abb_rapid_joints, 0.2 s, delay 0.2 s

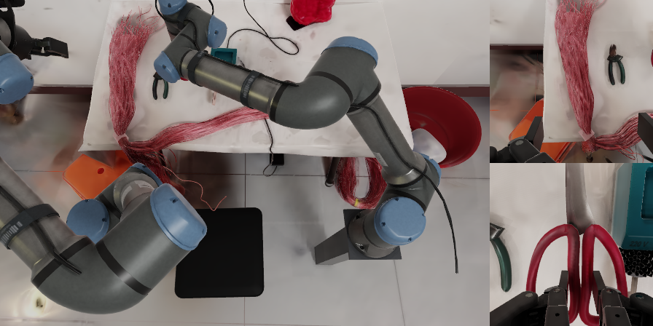R joints -33 -137 -54 -77 87 58, 567 184 116, 7 0 -100, -4 -100 0, 24. L joints -44 -53 -110 -85 70 40, 372 475 419, 48 1 -87, 2 -100 0, 87. Camera -165 -18 1038, 37 1 -93, 0 -100 -2
T_ROB_R: MoveAbsJ [-33.4,-137.3,-53.6,-76.6,86.7,58.1], vmax, fine, tool0;
T_ROB_R: g_MoveTo 24.3;
T_ROB_L: MoveAbsJ [-44.3,-53.3,-110.4,-84.9,70.2,40.1], vmax, fine, tool0;
T_ROB_L: g_MoveTo 87.0;

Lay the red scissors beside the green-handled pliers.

T_ROB_R: MoveAbsJ [-32.1,-143.6,-53.0,-71.2,86.4,56.9], vmax, fine, tool0;
T_ROB_R: g_MoveTo 0.0;
T_ROB_L: g_MoveTo 87.6;
